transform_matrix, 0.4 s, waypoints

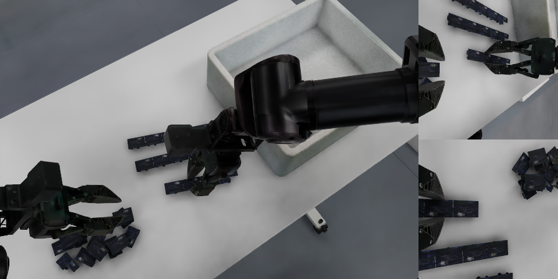R 451 -85 18, 14 40 -91, 94 -34 -1, 26. L 461 80 88, -19 -70 -68, -97 26 1, 32. Camera 172 55 834, 38 -25 -89, -55 -84 0
right matrix: 0.315 0.939 0.137 0.451 0.852 -0.343 0.395 -0.085 0.418 -0.008 -0.908 0.018; gripper: 0.026
left matrix: -0.170 -0.966 -0.193 0.461 -0.662 0.258 -0.704 0.080 0.730 0.008 -0.683 0.088; gripper: 0.032

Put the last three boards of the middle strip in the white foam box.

right matrix: 0.313 0.939 0.144 0.454 0.851 -0.345 0.395 -0.086 0.421 -0.001 -0.907 0.059; gripper: 0.000
left matrix: -0.175 -0.966 -0.192 0.463 -0.658 0.260 -0.706 0.080 0.732 0.003 -0.681 0.100
